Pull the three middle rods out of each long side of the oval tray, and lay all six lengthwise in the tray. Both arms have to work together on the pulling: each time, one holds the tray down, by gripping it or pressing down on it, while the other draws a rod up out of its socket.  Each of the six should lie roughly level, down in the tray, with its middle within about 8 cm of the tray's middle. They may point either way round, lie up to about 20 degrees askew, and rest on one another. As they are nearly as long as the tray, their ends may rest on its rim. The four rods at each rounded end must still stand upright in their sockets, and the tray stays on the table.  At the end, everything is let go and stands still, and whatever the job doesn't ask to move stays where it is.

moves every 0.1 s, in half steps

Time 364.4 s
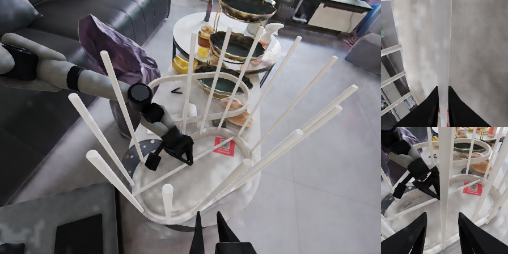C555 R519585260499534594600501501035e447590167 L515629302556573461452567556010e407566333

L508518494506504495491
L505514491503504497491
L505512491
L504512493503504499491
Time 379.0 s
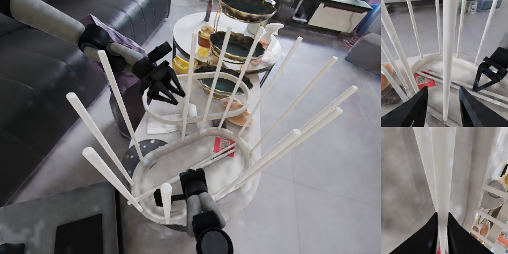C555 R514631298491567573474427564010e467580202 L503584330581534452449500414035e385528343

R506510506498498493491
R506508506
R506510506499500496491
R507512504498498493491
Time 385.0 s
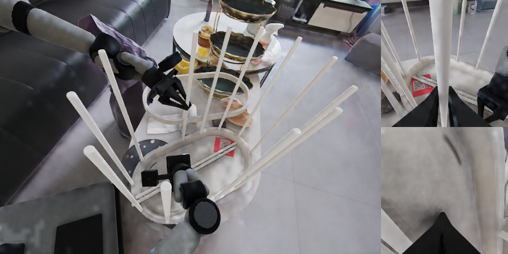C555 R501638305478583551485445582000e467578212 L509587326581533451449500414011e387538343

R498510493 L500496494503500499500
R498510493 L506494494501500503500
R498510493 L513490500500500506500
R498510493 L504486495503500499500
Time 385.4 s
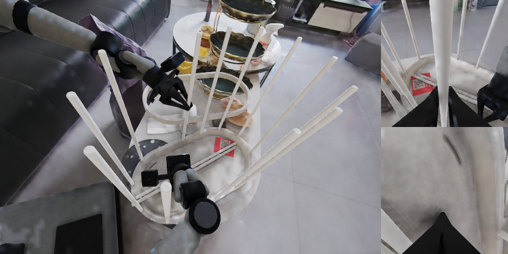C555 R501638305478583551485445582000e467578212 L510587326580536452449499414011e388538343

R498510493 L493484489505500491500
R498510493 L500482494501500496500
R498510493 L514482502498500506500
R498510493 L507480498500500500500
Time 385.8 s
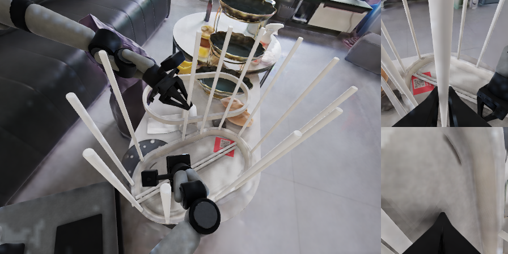C555 R501638305478583551485445582000e467578212 L510587326580538453449500414011e388537343

R498510493 L495476488504502489500
R498510493 L502476492502502494500
R498510493 L515480500498500506500
R498510493 L509478499502500501500
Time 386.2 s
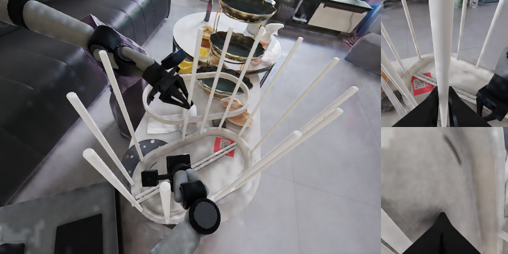C555 R501638305478583551485445582000e467578212 L510585325580538453449500414011e388536343

R498510493 L498472487505502491500
R498510493 L502468488502502492500
R498510493 L514464494500502500500
R498510493 L514456496
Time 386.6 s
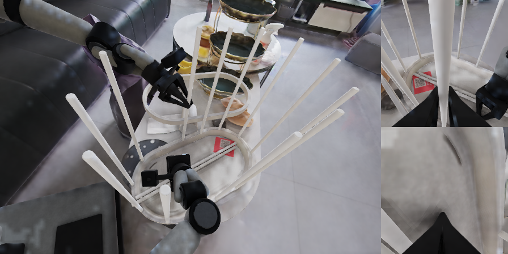C555 R501638305478583551485445582000e467578212 L510582325579540454449501414011e388534343

R498510493 L509450492500502494500
R498510493 L498464493
R498510493 L497470497
R498510493 L500478500
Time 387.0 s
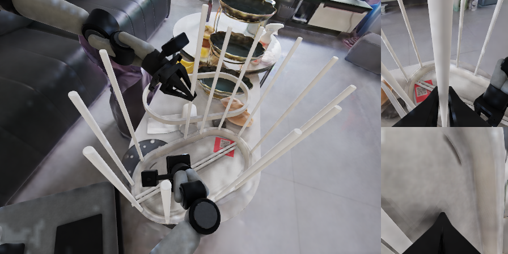C555 R501638305478583551485445582000e467578212 L511575324580538453449502414011e387530343

R498510493 L499490497
R498508493 L497498497
R498510493 L497498497
R498510493 L499500497
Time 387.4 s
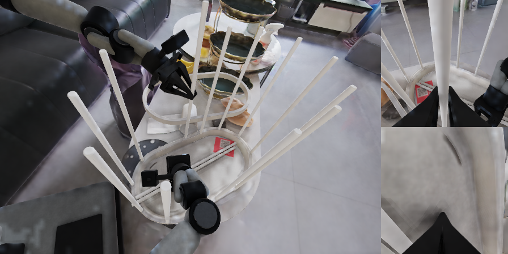C555 R501638305478583551485445582000e467578212 L511574324580538453448502414011e387529343

R498510493
R498508493
R498508493
R498510493
R498508493
R498510493
R498510493
R498508493
R500480500
R501452504
R508428500
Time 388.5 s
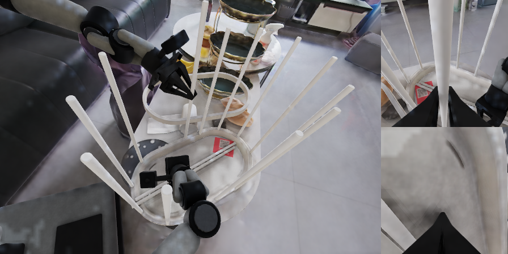C555 R500638302477585547485449585000e467578210 L511574324580538453448502414011e387529343

R519406500
R525402495506500500500
R518430502
R524448489
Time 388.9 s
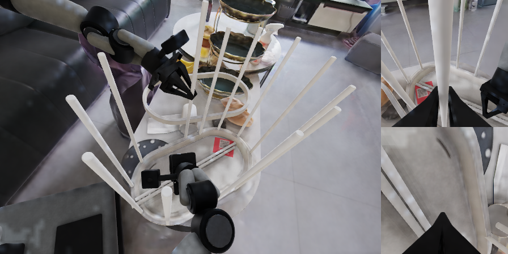C555 R503626299477585547486449585000e470576205 L511574324580538453448502414011e387529343

R532448470
R543448457
R529442488508510507500e503498482 L512494487508506494489
R507444519512522516500e489516488 L525490472514512490490
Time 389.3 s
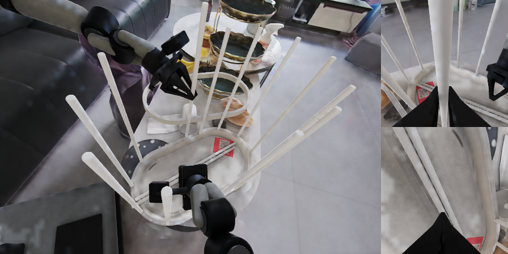C555 R509622290476585547490450586000e471574199 L511574323580538453448505415010e387530343

R491448535514526523500 L533486460517518486490
R488456526512524523500 L534488458519522487490
R494456519512526523514 L531494461521522486490
R493450521514526523507 L528498463524522484490
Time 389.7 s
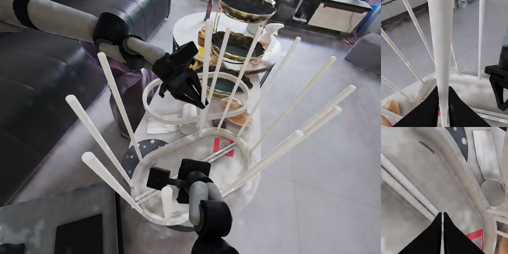C555 R507616294473577558519445581005e467580195 L518573314576538447437525427010e393540343

R497450518511526524513 L521506465524524484490
R502450513512526523508 L516508469526524485490
R503448511512528523517 L507518477525522487490
R501448509512528523512 L503522478525522487490
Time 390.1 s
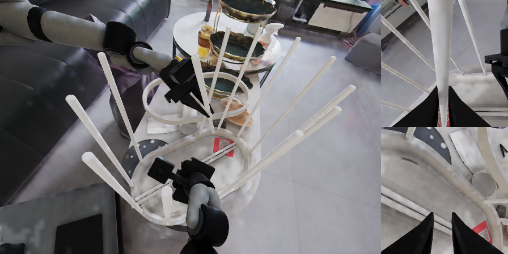C555 R507612294473571565542448574020e463584192 L521574310572540443431543442010e396546342

R505446504514526523516 L499528483527522487490
R509446499514526523510 L495534484526524489490
R516446490512528523505 L490536484526522489490
R519446485514528521500 L489540488526522489490
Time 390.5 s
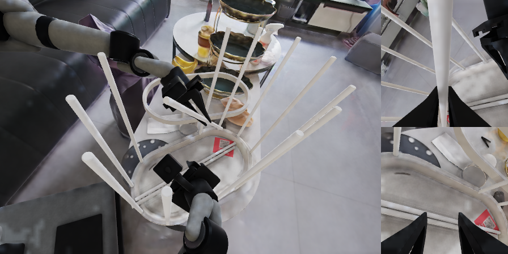C555 R509607291476562574567455559035e458588187 L520579307566545441429562467010e398550341

R531446476514526521500e493504477 L485546489526522489490
R535448469514526523500e495500477 L486550491528520490490
R542444461512528521500 L485550489528520492490e503532490
R543442457514526521500 L486548491526520491490e503532490
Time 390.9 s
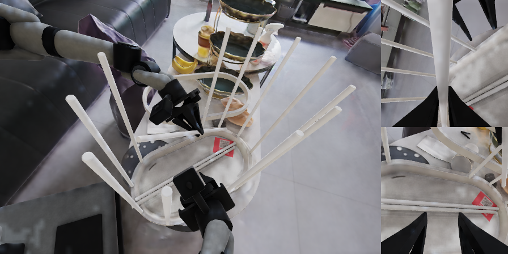C555 R515602283480556581582465545035e456590183 L517587304562552441430571489010e398553340

R526456477511516512500 L491534495514512494490
R524456476511516512500 L494534498516512495490
R529446469515520519500 L491544495526518491490
R529450475513514512500 L494534498516510495490
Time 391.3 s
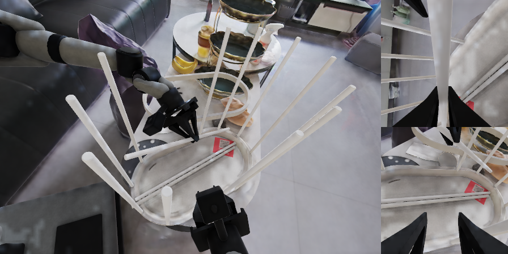C555 R523598273487549586593476528035e453591181 L514595304558558443435575511010e399557339

R524454482511514512500 L495536494516510495490
R527448481515520519500 L494552492526516491490
R543440482517526520500 L495566488529518488490
R545438497517524520500e516494517 L497572484528516490490
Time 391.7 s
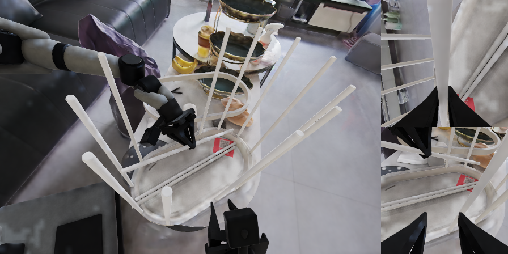C555 R528595267492544589598488515035e452592180 L514603303556564447442576529010e400560338

R545434516517524518500e523492528 L502576488528514492490
R552434521516526517500 L505576491526514491490e515550473
R538442520513516511500 L504552495516508495490e509540478
R516456516510504501500 L502552494511506497490
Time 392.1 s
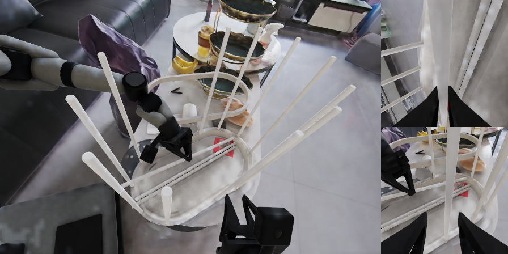C555 R535589269500537593600502500035e455591185 L513619301554570454449571549010e402569333

R508466509508502496500 L509548505516508495490
R506468508508502496500 L511548505516506497490
R506468508508502496500 L508532500509504497490
R506466508508500496500 L507524498508504496490
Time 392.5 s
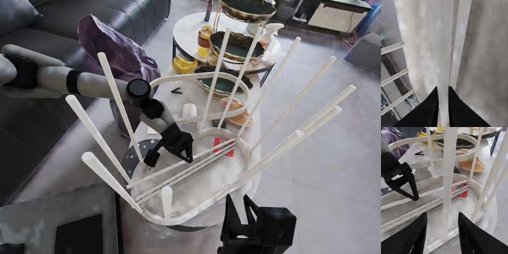C555 R536589269500537593600502499035e456591186 L514627303555573459454567558010e404572331

R506466508506500495500 L506524502507504498490
R502478507 L504524501506502500490
R503484505 L506518502504502499490
R499490504 L508512500505502497490
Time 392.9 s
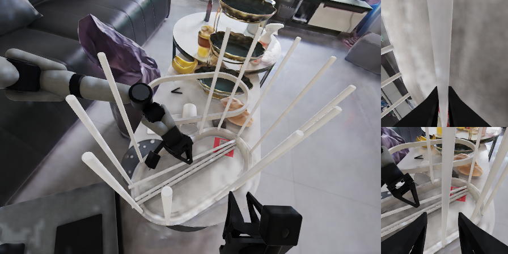C555 R536586270501535594600501499035e456591186 L515631304555574461455565562010e406573330

R499494502 L506514500
L505512497503500499490
L504512501504500499490
L504512501
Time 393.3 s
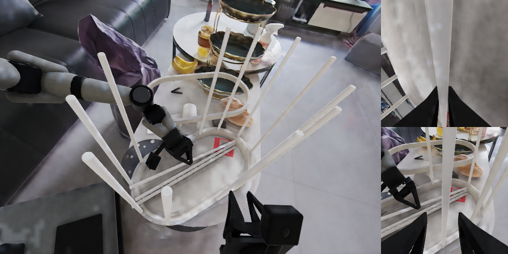C555 R536586270501535594600500499035e456590186 L515633304555575463456563564010e406574329

L504510499503500499514
L504504499501500498513
L503502497500500500511
L503504499
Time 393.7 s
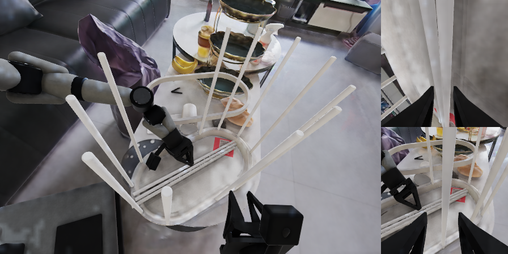C555 R536586270501535594600500499035e456590186 L515633304555575463457563564022e406574329

L503504499
hold
hold
hold
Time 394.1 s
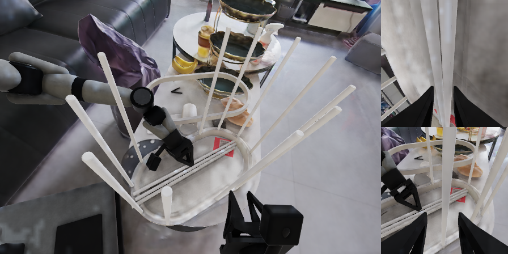C555 R536586270501535594600500499035e456590186 L515634304555575463457563564022e407574329

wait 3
R501502509 L505486518
R502504515 L512472535
R501506523502500501500 L514450529501502509500
R503510524 L514432521505502516500
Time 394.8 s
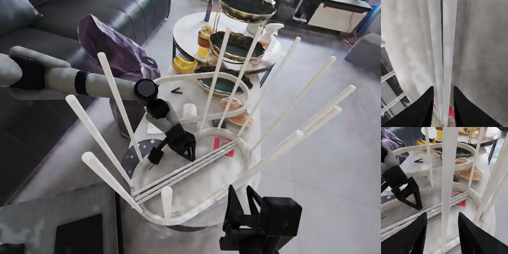C555 R536585273501533594600501499035e457590188 L517629307550578463453560565022e410571329

R502514521 L522444482508502515486
R502512520 L527466454508502513486
R503512516 L519492433502504515494
R502512513 L529508434500504515494
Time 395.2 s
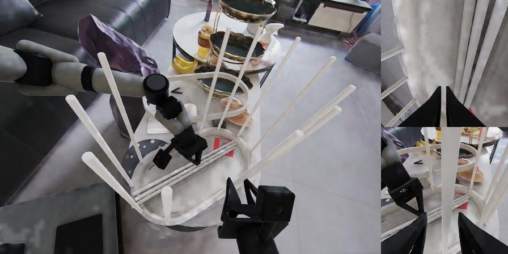C555 R536586277501533594600502499035e457590190 L521624299540585466448551569003e417568328

R503510511 L540522452504500514494e560516456
R503510509 L537524457505500512500e554516456
R502510507 L521532465500502506500
R502510507 L511538487501502503500
